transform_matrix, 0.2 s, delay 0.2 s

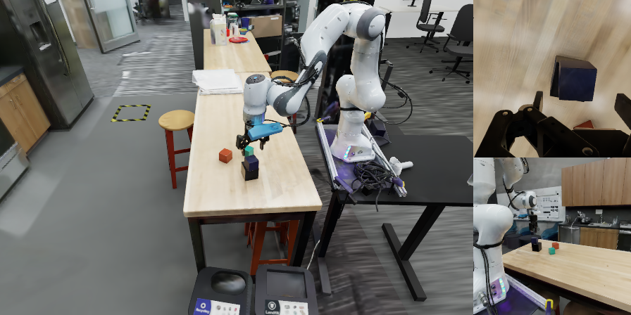R 474 218 153, -1 0 -100, 89 46 -1, 88. Camera 492 1149 873, 4 -78 -63, -100 -6 0
matrix: -0.464 0.886 -0.006 0.474 0.886 0.464 -0.003 0.218 0.000 -0.007 -1.000 0.153; gripper: 0.088

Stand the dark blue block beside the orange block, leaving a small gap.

matrix: -0.479 0.878 -0.005 0.475 0.878 0.479 -0.002 0.220 0.000 -0.005 -1.000 0.108
